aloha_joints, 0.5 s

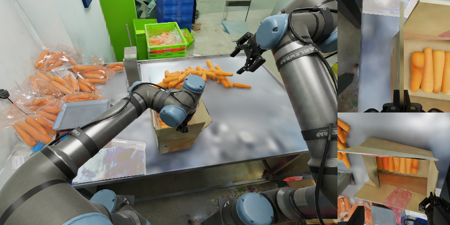R joints -79 -83 -72 -98 116 93, 465 -230 560, 17 46 -87, -96 -14 -26, 88. L joints -121 -84 -103 -83 99 -135, 334 -6 283, 8 16 -98, 96 23 12, 6. Camera -112 24 935, 64 3 -77, 3 -100 -1
[-2.117, -1.472, -1.805, -1.442, 1.726, -2.364, 0.07, -1.376, -1.450, -1.258, -1.704, 2.020, 1.626, 1.00]

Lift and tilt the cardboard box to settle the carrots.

[-2.153, -1.458, -1.879, -1.351, 1.766, -2.401, 0.40, -1.376, -1.450, -1.258, -1.704, 2.020, 1.626, 1.00]
